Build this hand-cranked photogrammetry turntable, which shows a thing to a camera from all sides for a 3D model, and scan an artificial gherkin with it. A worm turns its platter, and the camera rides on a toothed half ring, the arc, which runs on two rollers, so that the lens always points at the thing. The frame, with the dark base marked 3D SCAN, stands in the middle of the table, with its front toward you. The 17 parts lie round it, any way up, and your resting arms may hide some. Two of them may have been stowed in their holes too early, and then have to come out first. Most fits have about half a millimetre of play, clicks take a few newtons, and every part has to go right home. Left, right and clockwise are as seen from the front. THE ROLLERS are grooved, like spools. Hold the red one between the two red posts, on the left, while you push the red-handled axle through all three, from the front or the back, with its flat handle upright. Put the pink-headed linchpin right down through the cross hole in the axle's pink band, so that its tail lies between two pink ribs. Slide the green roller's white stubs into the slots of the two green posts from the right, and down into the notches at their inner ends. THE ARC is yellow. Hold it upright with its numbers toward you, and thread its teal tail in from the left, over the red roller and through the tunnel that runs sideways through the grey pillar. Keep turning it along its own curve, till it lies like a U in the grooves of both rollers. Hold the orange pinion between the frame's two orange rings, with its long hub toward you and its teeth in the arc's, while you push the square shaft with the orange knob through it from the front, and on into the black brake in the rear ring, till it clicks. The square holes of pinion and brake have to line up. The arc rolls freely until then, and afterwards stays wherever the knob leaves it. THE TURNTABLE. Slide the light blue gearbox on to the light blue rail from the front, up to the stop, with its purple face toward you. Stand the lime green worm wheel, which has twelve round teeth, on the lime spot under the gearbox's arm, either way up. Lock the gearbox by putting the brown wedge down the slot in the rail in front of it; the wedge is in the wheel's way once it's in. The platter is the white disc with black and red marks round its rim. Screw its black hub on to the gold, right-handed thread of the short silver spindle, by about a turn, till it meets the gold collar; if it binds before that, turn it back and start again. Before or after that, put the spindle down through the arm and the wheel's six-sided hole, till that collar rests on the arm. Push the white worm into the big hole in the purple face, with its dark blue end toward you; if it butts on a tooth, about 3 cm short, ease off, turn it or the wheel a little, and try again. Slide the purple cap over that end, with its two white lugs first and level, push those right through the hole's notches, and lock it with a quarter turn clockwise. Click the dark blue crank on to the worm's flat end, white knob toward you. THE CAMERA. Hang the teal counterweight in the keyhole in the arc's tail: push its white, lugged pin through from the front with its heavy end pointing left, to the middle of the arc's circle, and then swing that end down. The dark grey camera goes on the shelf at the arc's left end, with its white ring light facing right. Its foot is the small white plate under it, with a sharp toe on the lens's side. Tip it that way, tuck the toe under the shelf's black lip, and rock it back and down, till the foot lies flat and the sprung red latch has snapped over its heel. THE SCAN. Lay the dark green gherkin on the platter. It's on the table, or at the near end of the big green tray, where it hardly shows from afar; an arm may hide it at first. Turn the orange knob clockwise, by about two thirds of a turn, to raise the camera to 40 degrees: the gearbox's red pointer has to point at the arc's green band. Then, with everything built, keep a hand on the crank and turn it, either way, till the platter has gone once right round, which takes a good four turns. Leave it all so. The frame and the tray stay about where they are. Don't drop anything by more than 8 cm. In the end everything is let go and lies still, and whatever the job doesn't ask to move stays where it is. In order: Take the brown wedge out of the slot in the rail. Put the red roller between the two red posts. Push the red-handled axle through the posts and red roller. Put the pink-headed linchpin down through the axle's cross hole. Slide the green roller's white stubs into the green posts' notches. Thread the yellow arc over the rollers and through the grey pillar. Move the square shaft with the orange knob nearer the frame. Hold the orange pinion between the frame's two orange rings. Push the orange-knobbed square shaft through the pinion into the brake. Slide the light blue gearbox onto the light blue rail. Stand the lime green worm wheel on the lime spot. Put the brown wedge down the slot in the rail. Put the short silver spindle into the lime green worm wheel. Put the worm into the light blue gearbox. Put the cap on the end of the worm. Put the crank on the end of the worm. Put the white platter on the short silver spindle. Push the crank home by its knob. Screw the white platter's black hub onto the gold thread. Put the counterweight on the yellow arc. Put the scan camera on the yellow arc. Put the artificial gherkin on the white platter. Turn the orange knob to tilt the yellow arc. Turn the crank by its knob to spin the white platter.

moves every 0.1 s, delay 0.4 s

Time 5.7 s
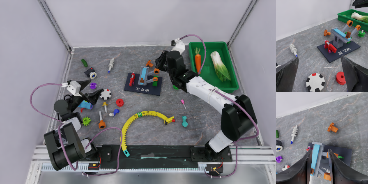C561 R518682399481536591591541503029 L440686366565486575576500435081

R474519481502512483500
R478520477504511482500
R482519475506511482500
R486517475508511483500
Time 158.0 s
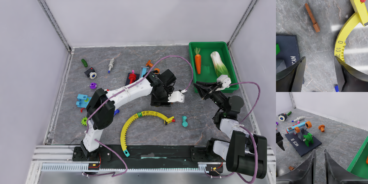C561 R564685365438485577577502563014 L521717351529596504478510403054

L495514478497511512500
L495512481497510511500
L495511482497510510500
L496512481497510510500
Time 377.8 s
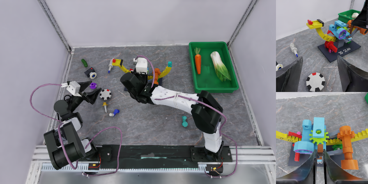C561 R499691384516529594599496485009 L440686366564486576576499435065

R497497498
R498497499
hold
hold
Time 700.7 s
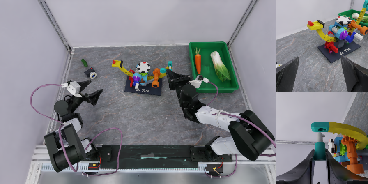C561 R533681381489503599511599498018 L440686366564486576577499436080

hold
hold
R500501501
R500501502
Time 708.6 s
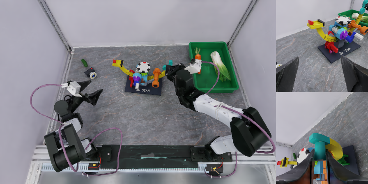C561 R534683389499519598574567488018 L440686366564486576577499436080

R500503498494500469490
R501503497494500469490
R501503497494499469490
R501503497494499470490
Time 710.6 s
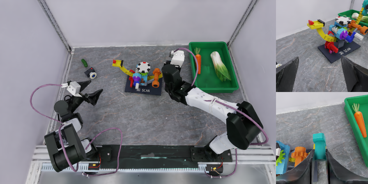C561 R535683389514524596599505484018 L440686366564486576577499436080

R500502499
R500502499
hold
R500502499
hold
hold
R500502499
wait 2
R500502499500500500516
R500502499500500500516
R500502500500500500514
R498502500
R497502500
R497502500
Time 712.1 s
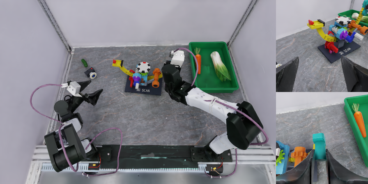C561 R536683389516524596598505483032 L440686366564486576577499436080

R497502500
R497502500
R497502500
R497502500
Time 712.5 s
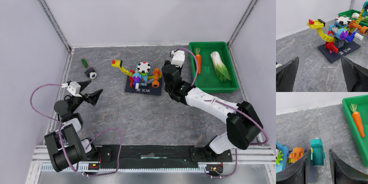C561 R536682389516524596598505482033 L440686366564486576577499436080

R498502500
R499502500
hold
hold
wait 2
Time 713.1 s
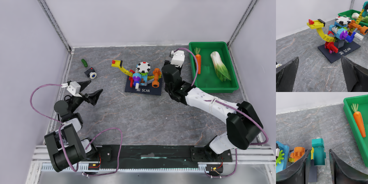C561 R535683389515524596599505484033 L440686366564486576577499436080

hold
hold
R499499494 L492499513498499502474
R497498488 L484497526496497503474
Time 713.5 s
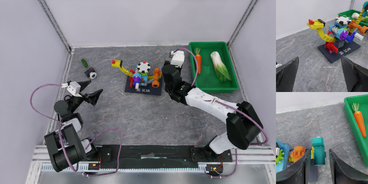C561 R535683389514525596599505484033 L440686366564486576577499436080

R497497483 L477496538494495505481
R498494485 L481500530493496503500
R501493483 L480507531491495503500
R504495482 L479511533488494504500
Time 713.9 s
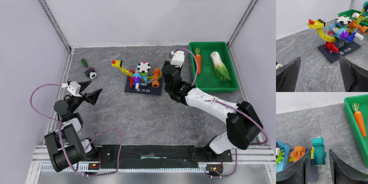C561 R535684388514525596599505484033 L439685368563486576577501436056

R504497478 L475509541488493505500
R517495481499500503500 L473511543487493507500
R530493486499498507500 L474518541485493508500
R538491489500496510500 L475523539483494508500
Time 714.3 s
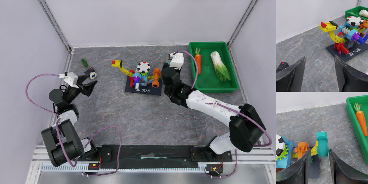C561 R533681384512523597599506486033 L433683377562493579579502438055

R538492497501491512500 L476527536482494510500
R532498501502486512500 L476531534481496512500
R520504504501485510500 L483530525482497511500
R514501504505481509500 L485535522481500513500
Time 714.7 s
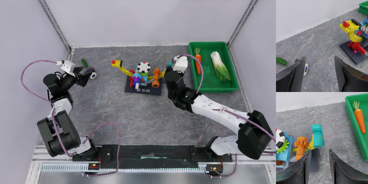C561 R540678379509523597599511488033 L424684391555505583583503445055

R511495503509477508500 L485538519479501514500
R516492499513475506500 L485541519478503516500
R515486496517474504500 L485545514476505516500
R508484491520472501500 L490548506475508516500
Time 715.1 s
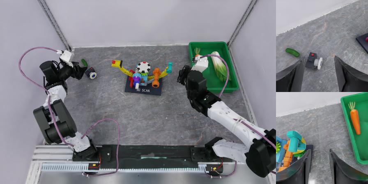C561 R552679380499522598597522496033 L416690401549523584586505449055

R504485487521471499500 L492548501475510515500
R501488482522472496500 L495547496475512514500
R500488478523472493500 L497546492475514513500
R496492475523473491500 L500543488476515511500
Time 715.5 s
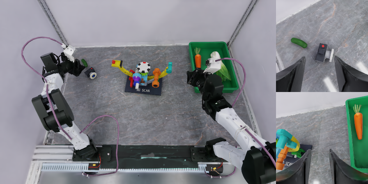C561 R562681379483512598595527514033 L409700409545545577584509446055

R495493474522475490500 L503538486477516508500
R492493478518479491500 L506530484481513505500
R491496482515482492500 L508519486486510502500
R491499486512486493500 L510510487491507500500
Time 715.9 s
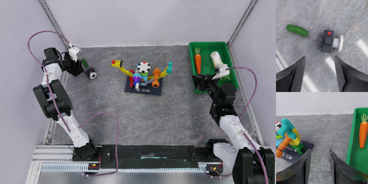C561 R567683374463498593591522536033 L404712412543566561577508437055

R493504488509489494500 L510503491495505499500
R495504490507491495500 L510500495497504498500
R497503492506493496500 L510500497497503498500
R499504493505494496500 L510500498498503498500
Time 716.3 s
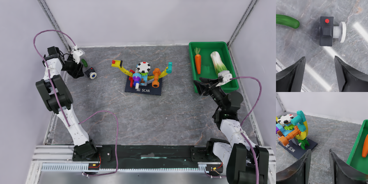C561 R566683368447488584584510554033 L403720409544576547571503430055

R499506494504495497500 L508500499498502498500
R500506494503496497500 L506502498
R500505497502497498500 L503501499
R501502498
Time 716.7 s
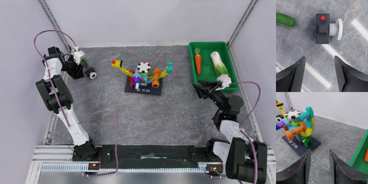C561 R564684365441485579580504561033 L404719408545577545570502428055

R502502501
R502503501 L501499501
R502504502
R503505502
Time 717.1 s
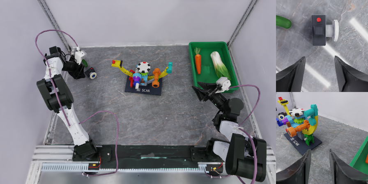C561 R564685363437484576577500564033 L406720407546578543569500428055

R503504502
R502503501
hold
hold
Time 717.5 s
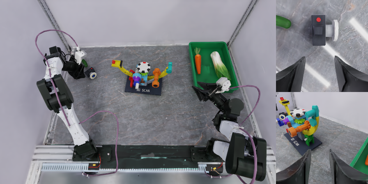C561 R564685363437484576577499564033 L406720407546578543569500428055

hold
hold
L501507503501499500489
L503515506501499500489
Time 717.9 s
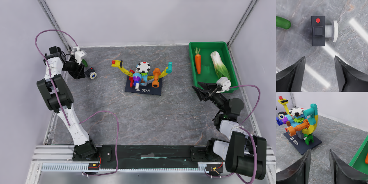C561 R564686363437485576577500564033 L406720407546577543569499427055

L506521508500499500492
L508523508
L507519506
L505516505
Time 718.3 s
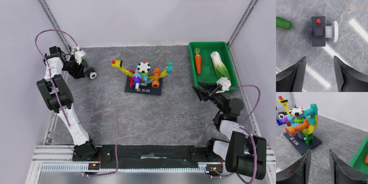C561 R564686363437485576577500564033 L406720408546577544569501427044

L503513504499497500500
L504514504499497500500
L504512502498497500500
L504513501498498500500
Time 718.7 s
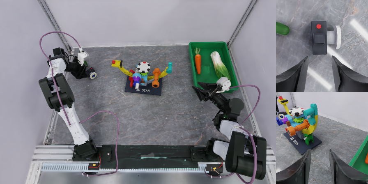C561 R564686363437485576577500564033 L408725410547577544568501427044

L503513502498498500500
L502515502498498500500
L503515501497498500500
L503512500497498500500
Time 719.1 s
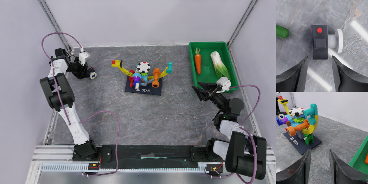C561 R564686363437485576577500564033 L409727412547576545568501427044

L502509499497498500500
L501507498498498501500
L500507498498498501500
L500507498498498501500
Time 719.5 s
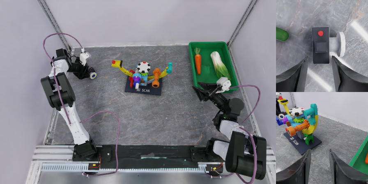C561 R564686363437485576577500564033 L410729413547576545568501427044

L499505498498498501500
L498504499
L498503499
L498503499
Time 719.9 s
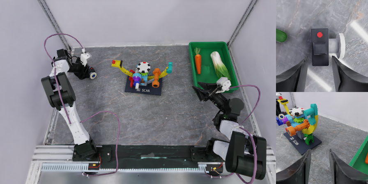C561 R564686363437485576577500564033 L410730412547576545569500427044

L499502499
hold
hold
hold
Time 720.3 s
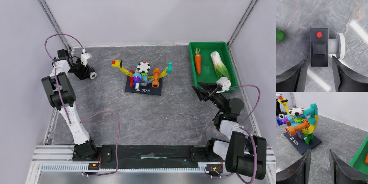C561 R564686363437485576577500564033 L410730412546577545570500428044

L500500500500500500468
L500499500500500500468
L500499500500500500478
L500500500500500500486
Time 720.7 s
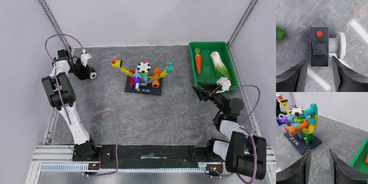C561 R564686363437485576577500564033 L410731412546577545570500428044

L500499500500500500485
L500500500500500500485
hold
hold
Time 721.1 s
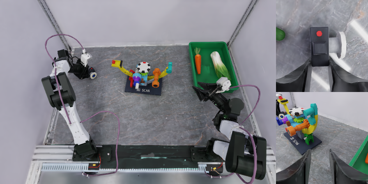C561 R564686363437485576577500564033 L410731412546577545570500428028

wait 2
L500487500
L500475500
L510461507499499503490
L519448516500497507490
L528438527504495511490
L533434530507494513490
L530431530511491512490
L523426530515488512490
L520421529518487510490
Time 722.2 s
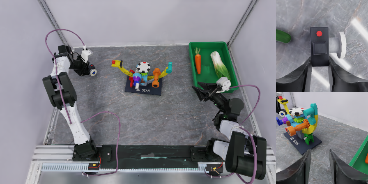C561 R564686363437485576577500564033 L415722417541579545570504429028

L509432521516489507490
L511423523520489506490
L513416521523489504490
L509425518521490503490
